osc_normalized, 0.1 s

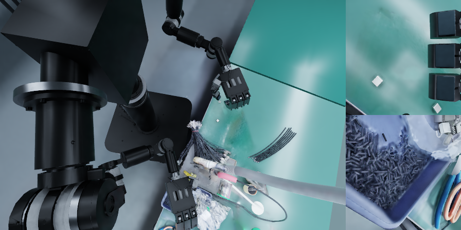R 341 -451 34, -9 -15 -98, 19 97 -17, 110, tips -111 -44 143, -156 -167 131, -131 -189 131, -105 -208 123. L 453 88 103, 0 12 -99, 93 -38 -5, 31, tips -112 68 129, -100 102 127, -78 123 128, -54 140 120. Base. Camera 254 -315 920, -6 31 -95, 98 20 0

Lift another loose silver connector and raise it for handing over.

[-0.003, -0.013, 0.004, -0.014, 0.012, -0.001, -0.93, 0.000, 0.000, 0.000, 0.000, 0.000, 0.000, 0.000, 0.000, 0.000, 0.000, 0.000, 0.000, 0.000, 0.000, 0.000, 0.000, 0.000, 0.000, 0.47, 0.000, 0.000, 0.000, 0.000, 0.000, 0.000, 0.000, 0.000, 0.000, 0.000, 0.000, 0.000, 0.000, 0.000, 0.000]
